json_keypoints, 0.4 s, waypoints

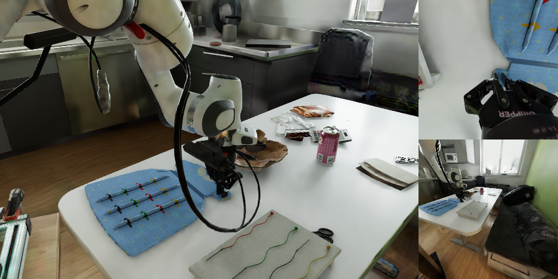R 590 207 21, -1 0 -100, -36 93 0, 18. Camera 277 -510 572, 32 84 -44, 93 -36 0
{"arm": {"points": [591.3, 207.3, 141.4, 597.2, 189.8, 21.4, 583.5, 225.0, 21.5]}}

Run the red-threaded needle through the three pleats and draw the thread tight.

{"arm": {"points": [587.7, 198.5, 192.8, 594.1, 179.9, 72.7, 579.7, 217.2, 72.8]}}
